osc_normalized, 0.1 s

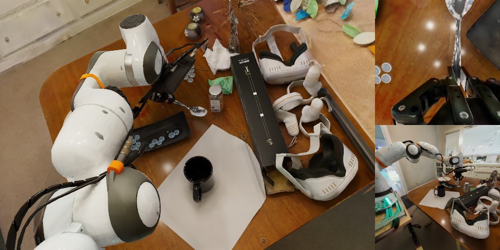R 745 -271 52, -5 -10 -99, -64 77 -4, 15. Camera 128 -244 866, 52 -5 -85, -32 -94 -13

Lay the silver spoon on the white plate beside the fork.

[0.006, 0.062, 0.051, 0.006, 0.000, 0.036, 1.00]
